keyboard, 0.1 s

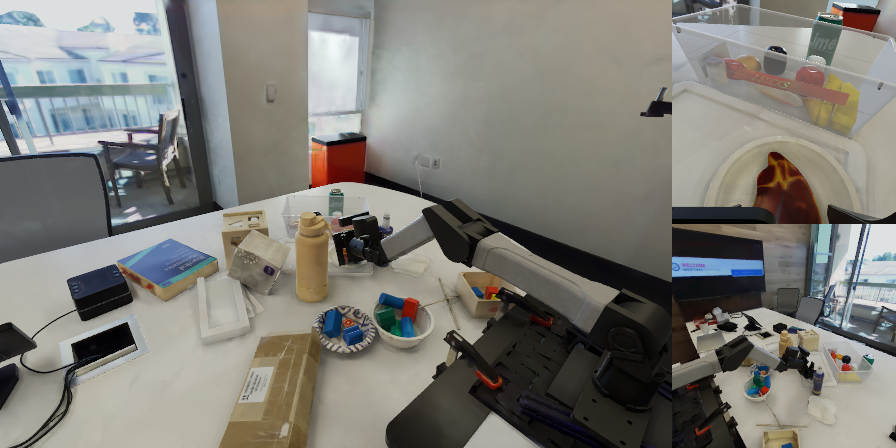R 63 581 908, -30 38 88, 93 -11 36, 74. Camera 621, 1 46 89, 100 -3 0

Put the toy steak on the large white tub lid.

> a1 r8 w2 i1
